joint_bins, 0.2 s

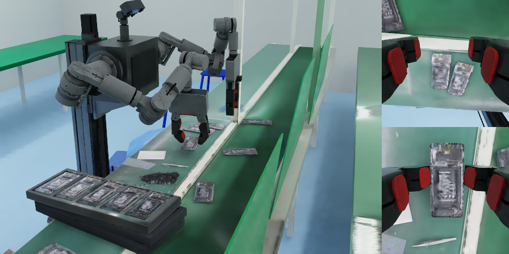R joints -34 114 -154 75 -128 96 -14, 279 93 58, -5 34 -94, 99 12 -1, 51. L joints -148 -61 126 -112 -71 133 -66, 387 442 120, 2 1 -100, 3 -100 -1, 106. Camera 943 -1739 836, -32 88 -34, 94 34 0

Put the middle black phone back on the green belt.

133 124 134 121 119 126 150 97 128 128 128 128 128 128 128 255
